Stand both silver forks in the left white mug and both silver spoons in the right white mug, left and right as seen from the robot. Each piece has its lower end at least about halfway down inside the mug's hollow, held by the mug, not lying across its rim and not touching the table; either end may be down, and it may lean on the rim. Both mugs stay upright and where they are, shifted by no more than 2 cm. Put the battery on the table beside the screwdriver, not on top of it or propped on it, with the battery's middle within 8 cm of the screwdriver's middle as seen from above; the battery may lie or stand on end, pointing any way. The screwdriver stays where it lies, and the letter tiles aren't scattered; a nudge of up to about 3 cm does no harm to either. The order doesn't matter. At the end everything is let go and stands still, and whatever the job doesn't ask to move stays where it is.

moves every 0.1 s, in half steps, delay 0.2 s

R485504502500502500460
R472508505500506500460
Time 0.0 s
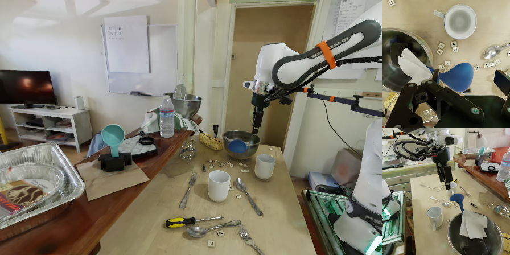C520 R572574443500599513471512405088e659470360

R445514510498520499460
R422518514496534501460
R406524518496544501460
R397530521496550499469
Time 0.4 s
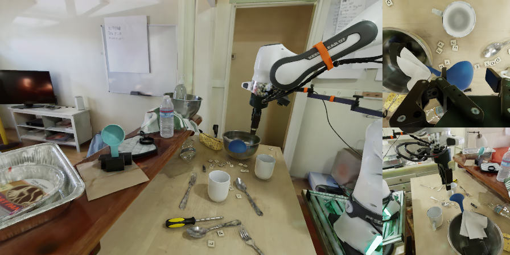C520 R570575443500599512467511406061e656470362

R396534523494554498480
R396536523494554498489
R398538524494554498500
R400540524496556501500
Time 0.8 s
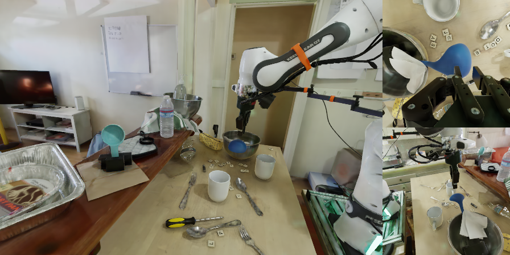C520 R557579445502600509446509416026e643469368

R400544522496556501500
R402546523496556501500
R405552521496556501500
R407556520495556503500
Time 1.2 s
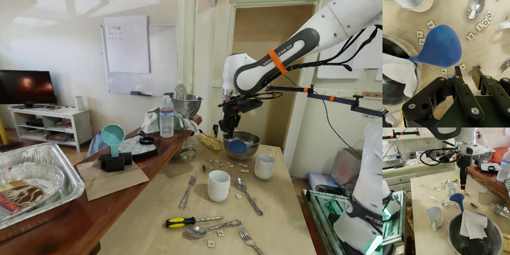C520 R544584447503600506425507434025e628470374

R412564519495556503500
R419570517497554503500
R427576515497554503500
R434580513497554503500
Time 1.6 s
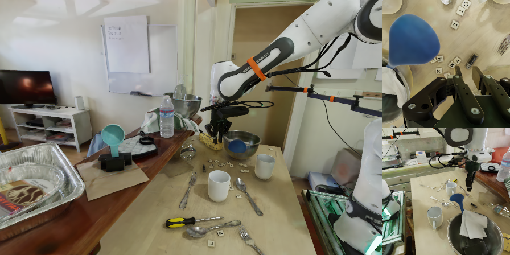C520 R533593449503600503410504456025e616475380

R452558509497540503500
R461556508497536503500
R469550508499534504500
R472548505499534504500
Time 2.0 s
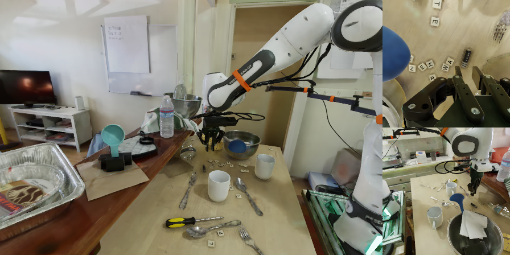C520 R525604450502600501403503478025e606480384

R479536502499526502500
R481532501499522502500
R483526502499520502500
R485524500499518502500
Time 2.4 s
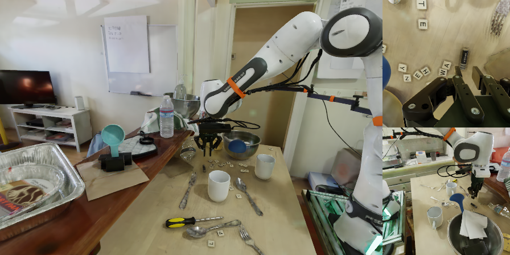C520 R523610451501600500400501491025e601483386

R487524501499516502500
R489520501499514502500
R489520501499514502500
R491520502499512502500
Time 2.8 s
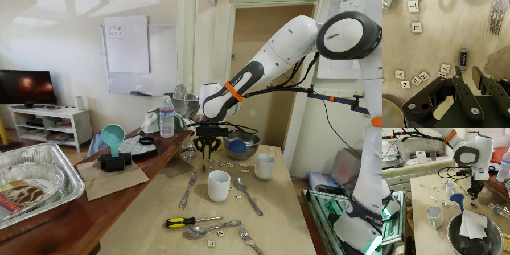C520 R522614451501600500400501498025e599484387

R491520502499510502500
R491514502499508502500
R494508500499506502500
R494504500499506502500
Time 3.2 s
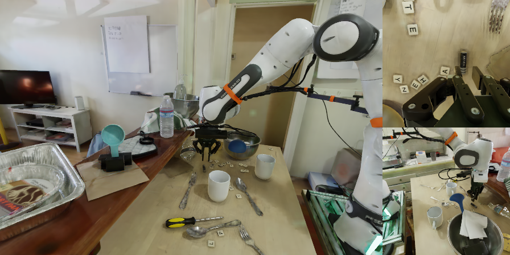C520 R522617451500600500400500502025e598485387

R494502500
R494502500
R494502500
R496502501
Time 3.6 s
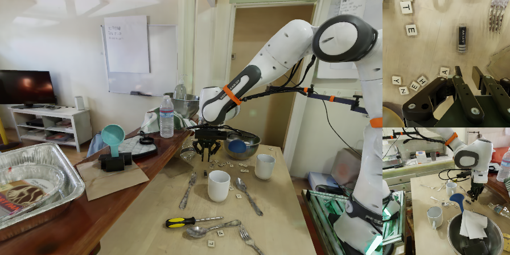C520 R521617451500600500400500503025e598486387

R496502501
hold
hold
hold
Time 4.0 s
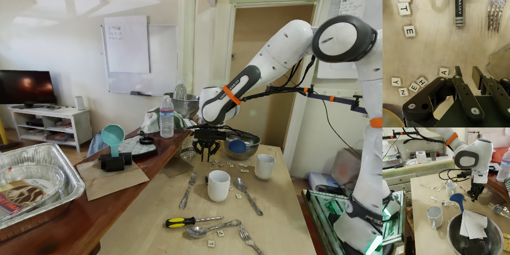C520 R521617451499600500400499505025e597486388

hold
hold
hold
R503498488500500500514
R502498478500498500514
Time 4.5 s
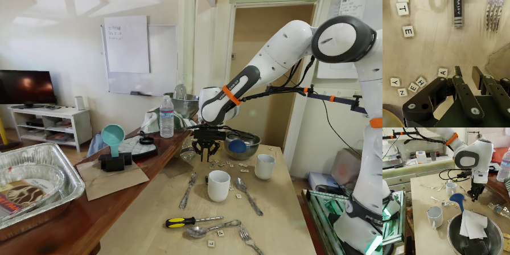C520 R521618451499600500400499505025e597486388

R504500457501496498512
R508500440501494498500
R514502427500494500500
R519500422500492500500
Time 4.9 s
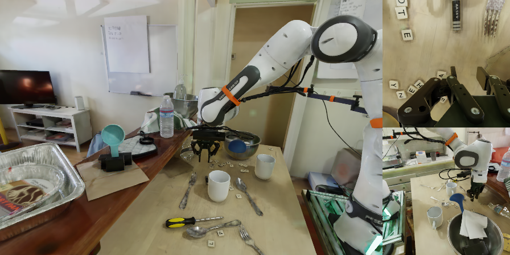C520 R519618448500600500400500504040e597486387

R524500422500492500500
R524502422500492500500
R524510428500492500500
R521516437502492501500
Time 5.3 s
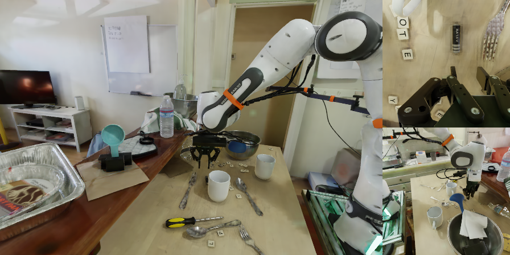C520 R519621438500600499400500501040e597485384

R522514452502494501500
R520516464502494501500
R518514474
R516514481
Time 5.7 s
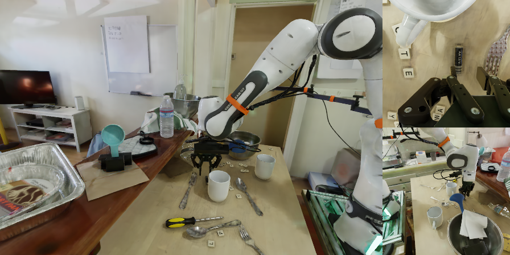C520 R520624430500600499400500499040e597484381

R513514483500494500500
R511516484
R510514488
R509514490
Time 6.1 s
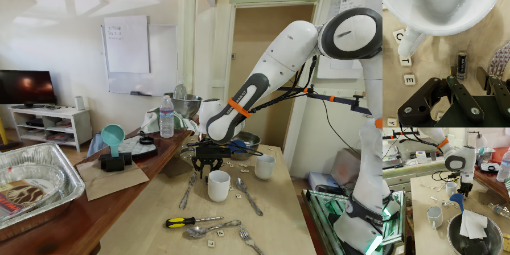C520 R521627428500600499400500498040e596484381

R508516492
R508514492
R508510492
R506506493
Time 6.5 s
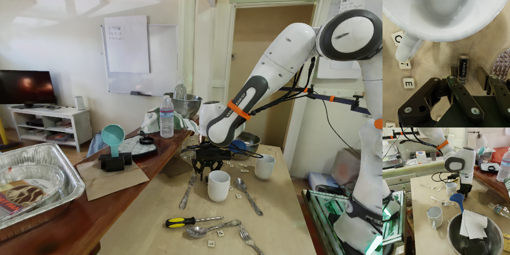C520 R521629428500600500400500497040e595485381

R506502493
R506500493
R506500493
R507498498
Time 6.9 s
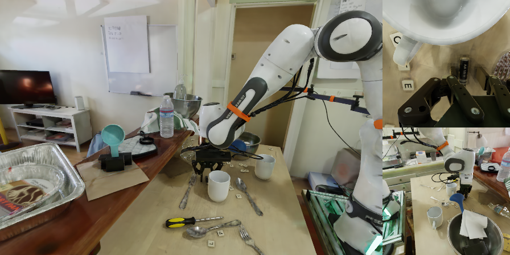C520 R521630427500600500400500497040e595486381

R506496500
R506494502
R504494501
R504494501
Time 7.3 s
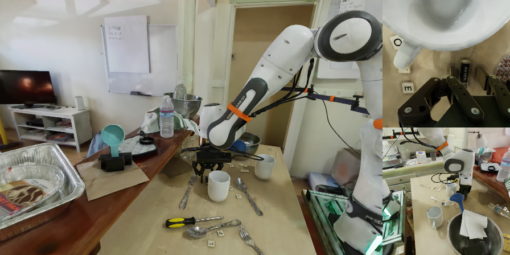C520 R522631427500600499400500496040e595486382

R502494499
R502496499
hold
hold
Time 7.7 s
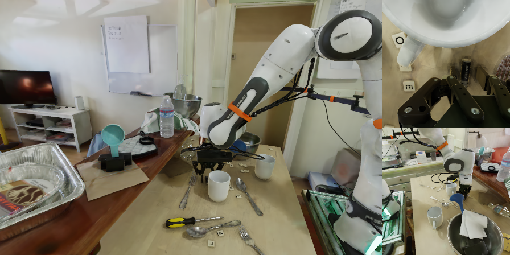C520 R522630427500600499400500495040e596485382

hold
hold
hold
R500500500500498500460
R500500500500498500460
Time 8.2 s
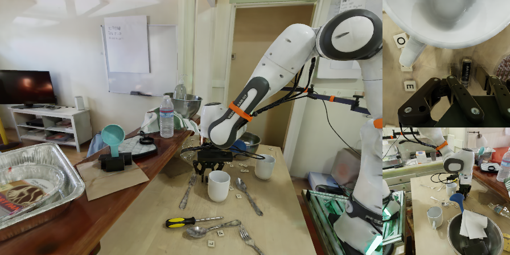C520 R522630427500600499400500495040e596485382

R500500500500500500462
R498500499500500500472
R500500500500500500482
R500500500500500500486
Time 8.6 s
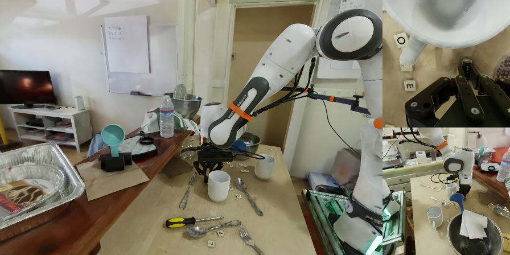C520 R522630427500600499400500495016e596485382

R496486499500500500486
R492470498500500500486
R467440485
R445416468
R431416450499504498490
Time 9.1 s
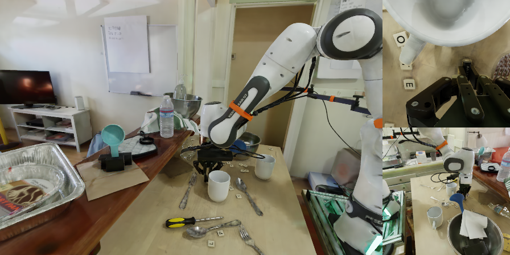C520 R522628427499600500400499494014e597484381

R426428438499508496490
R429446433499512496490
R449470451499512496490
R459482445499516496490
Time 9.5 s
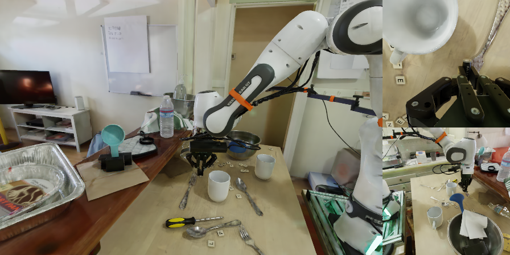C520 R512616420498600499400498493014e599482378

R468488437500520494490
R466488422502524494490
R473490434502520494490
R487498428501520496490
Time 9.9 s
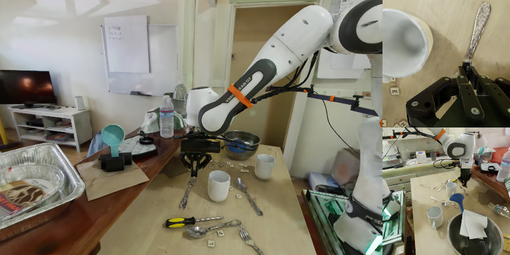C520 R506613412498600499400498499014e599481375

R500506423499522496490
R511512414499526496490
R513510431501520496490
R522524436501522498490
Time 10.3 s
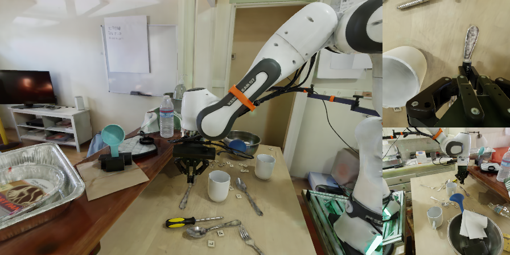C520 R503613401499600499400499507014e598481372

R527534441502522501490
R532542445502524501490
R528536450502520501490
R521534462502518501490
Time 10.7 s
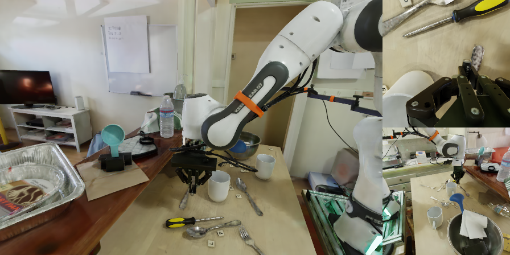C520 R506617391500600499401500515014e598481369

R513532475502516501490
R509532482499516502490
R504532487499514502490
R501532488500514500490
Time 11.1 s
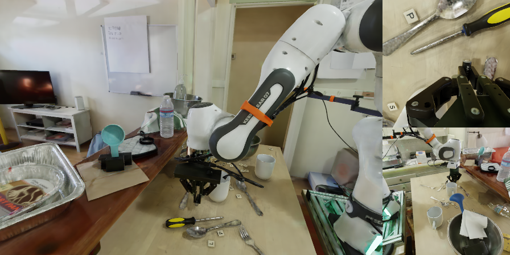C520 R510622385500600500402501521014e598481367

R497530487500512500490
R493530488500512500490
R493530488499510502490
R491532489499510502490
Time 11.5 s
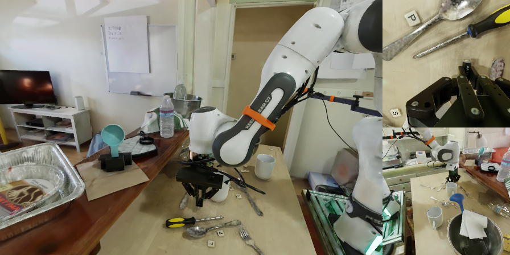C520 R512625385500600500403500524014e597481367

R492526492500510500490
R490520491500510500490
R490516491498510499490
R488512492499508502490
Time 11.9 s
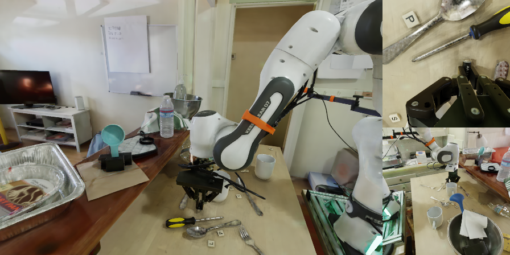C520 R512628384500600500403500524014e596482367

R488512492499508502490
R488512492499508502490
R491510493498508499490
R493508496
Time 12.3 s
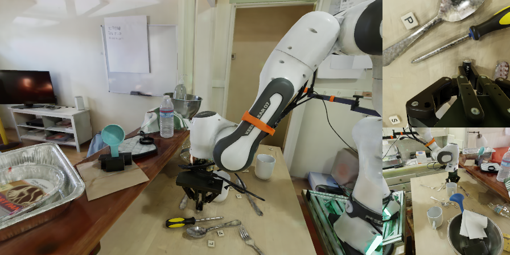C520 R512628384500600500403500526014e596483367

R491504502
R495500505
R496498505
hold
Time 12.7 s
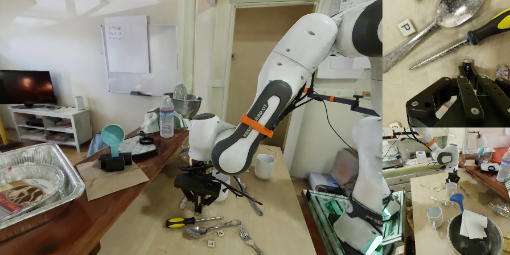C520 R511630383500600499404500529014e594484367

hold
R504498499
R505498497
R504498499
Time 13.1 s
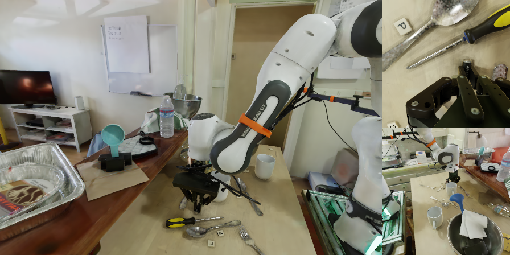C520 R511630383500600500404500529014e594484367

R504498499
R504498499
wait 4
R500498500500498500526
R500498500500498500526
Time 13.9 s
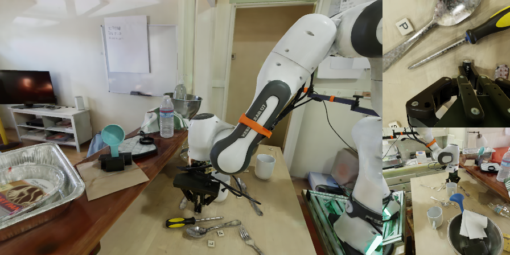C520 R511630383500600499404500529014e594484367

R500490500500498500526
R502482501500498500517
R501458502500498500508
R503436505
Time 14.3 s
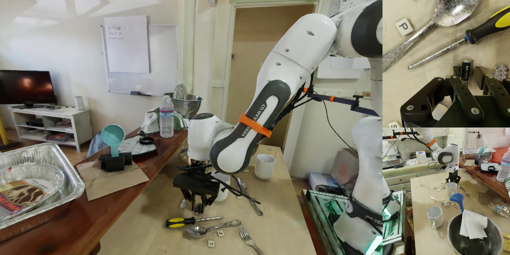C520 R511629383500600499404501529035e594483367

R501404513493498504500
R501382519484498506500
R501370535475496510500
R500368554468494512500
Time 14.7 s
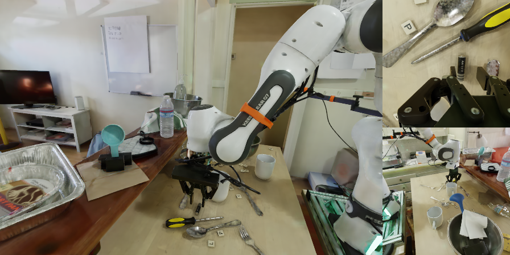C520 R510621383500600497404501529040e599481367

R496398574465494513500
R493428585468494512500
R490458582473494509500
R486498581475494508500
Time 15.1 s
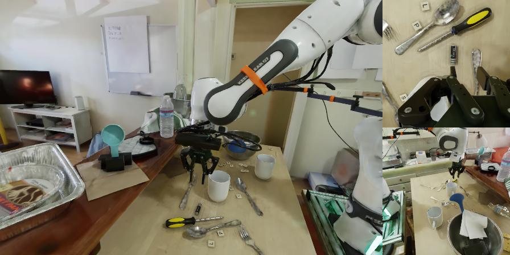C520 R509602391495598481404501529040e608476370

R480526581475494508500
R475546582475494508500
R473566582475494508500
R473576575478494506500
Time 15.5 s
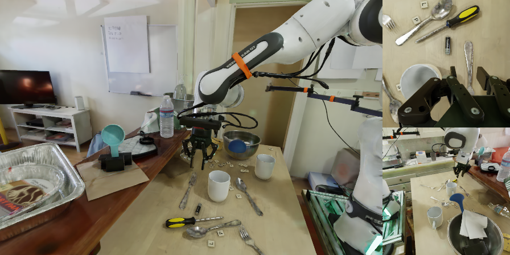C520 R509597402491594467404500528040e608477375

R476576566479494507500
R478564550484496504500
R481556538486496505500
R481548530488496505500
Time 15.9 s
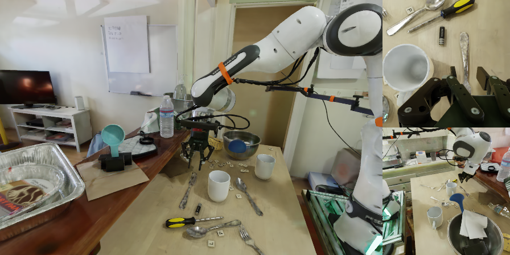C520 R507605411488589456403500526040e599483382

R485544525491498504500
R487540523491498504500
R490538520491498504500
R491534518493498504500
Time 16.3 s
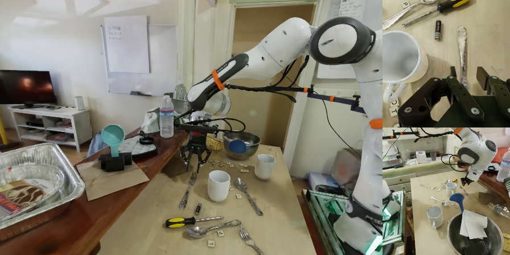C520 R505611414488586451403500525040e594488387

R491534516495498503500
R492534512
R493534509495500503500
R493528509
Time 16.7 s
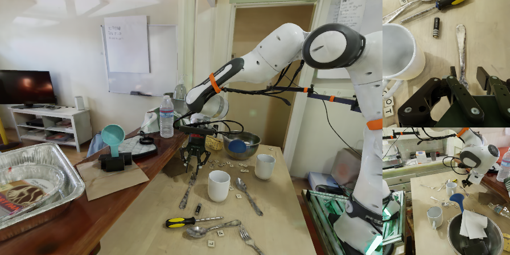C520 R505614416487585448403500525040e592491389

R495524509
R497520512
R497516510
R499516510
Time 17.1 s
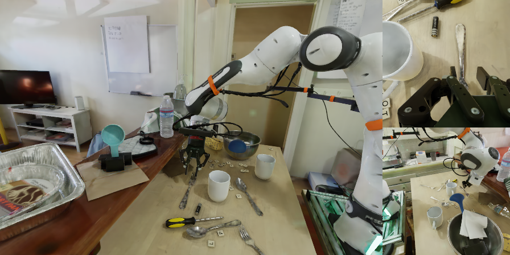C520 R504615416487584447403500525040e591492390

R499516510
R499516510
R500512508
R497508503
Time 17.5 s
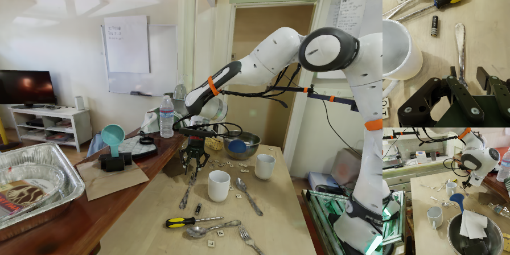C520 R504616416487584447403500525040e591492391

R496502501
hold
hold
hold
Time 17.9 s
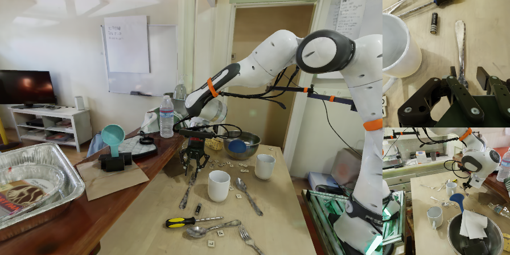C520 R504618417486583446403500524040e590494392

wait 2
R501508496
R500516492
R498530483
R498540479502498499500
R498540477
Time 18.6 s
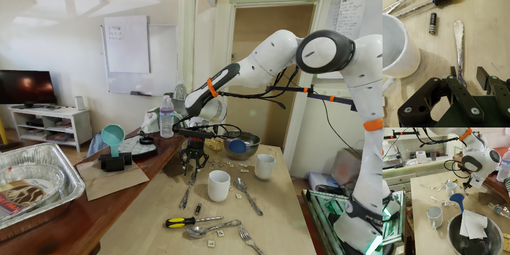C520 R503618417486583446403499524040e590494392

R500536479
R501530482
R502524486
R502522486
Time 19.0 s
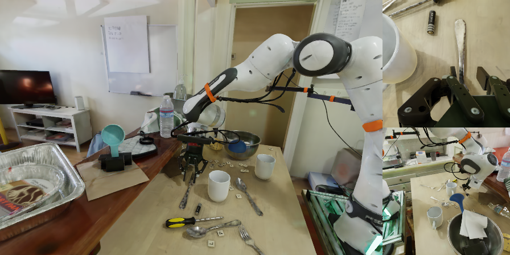C520 R502623414487584447403500524040e588496392

R501520488
R502520486
R502520486
R503516488
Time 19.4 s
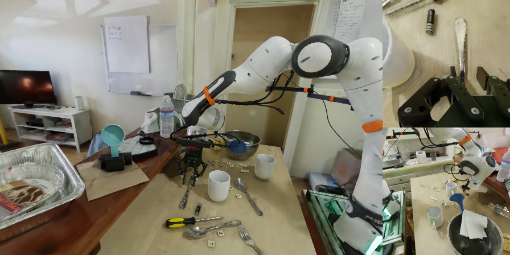C520 R502626412487584447403500524040e587497392

R505510491
R506506493
R505504495
R505504495
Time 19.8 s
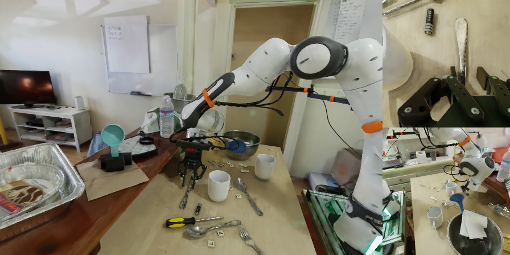C520 R501628411487584447403500524040e586498392

R505504495
R505504495
R505502497
R504498499
R502496501
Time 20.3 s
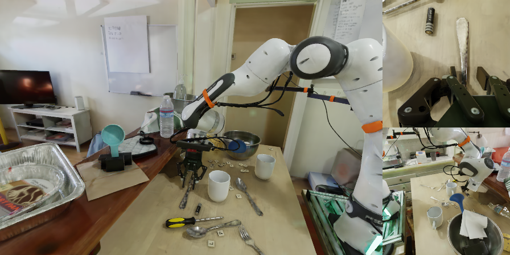C520 R502628411487584447403500524040e586497391

R502496501
R502496501
R502496501
R502496501
R502496501
R502496501
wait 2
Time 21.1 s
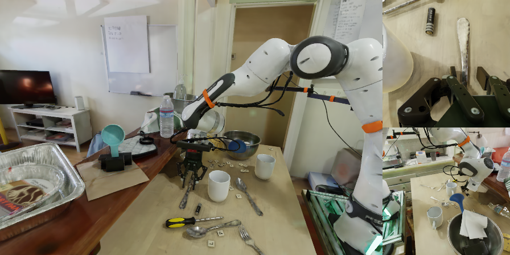C520 R502628411487584447403500523040e586497391

hold
hold
hold
R500500500500500500460
R500500500500500500460
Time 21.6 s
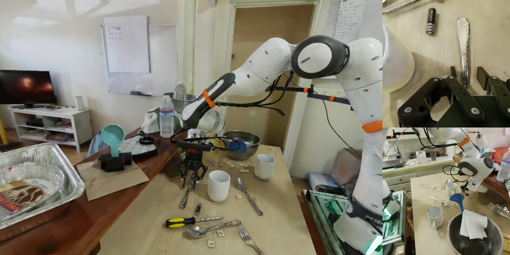C520 R502628411487584447403500523040e586497391

R500500500500500500462
R500500500500500500472
R500500500500500500482
R500498500500500500492
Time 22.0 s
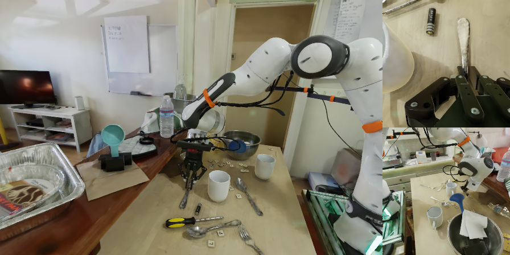C520 R502628411487584447403500523013e586497391

R501484498502500499492
R501470496504498499492
R505444489516492496492
R511424482529488492492
R520410472541484488492
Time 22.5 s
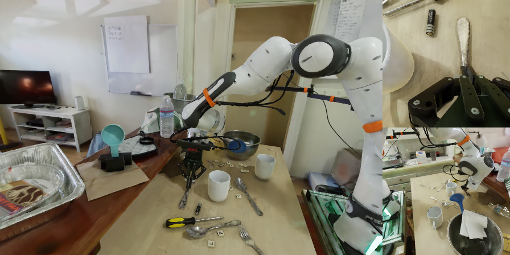C520 R502626411487584448403499523008e587495390

R525402463547484488492
R530400459548484491492
R535402462550484493492
R542406468550484493492
